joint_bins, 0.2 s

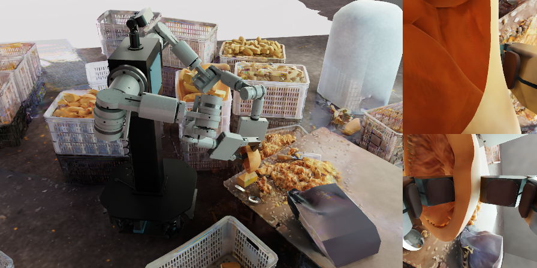R joints -13 96 -33 -95 2 66 35, 589 36 522, 75 47 -46, 52 1 85, 3. L joints -137 -104 144 -50 -38 91 -151, 538 117 389, -12 -9 -99, 97 18 -14, 5. Camera 456 -1499 1675, -9 82 -56, 99 10 0

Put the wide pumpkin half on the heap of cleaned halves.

130 129 126 124 129 131 132 29 128 129 128 129 128 128 126 0
